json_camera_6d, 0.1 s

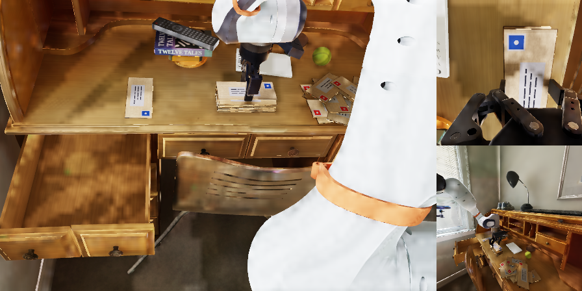R 75 -151 1006, -11 64 76, 10 77 -63, 69. Camera 713, 11 -64 -76
{"arm": {"position": [0.075, -0.151, 1.006], "rotation": [0.989, -0.010, 0.149, 0.103, 0.768, -0.633], "gripper": 0.069}}

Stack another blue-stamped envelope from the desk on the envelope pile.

{"arm": {"position": [0.078, -0.147, 1.014], "rotation": [0.989, -0.010, 0.150, 0.104, 0.769, -0.631], "gripper": 0.040}}
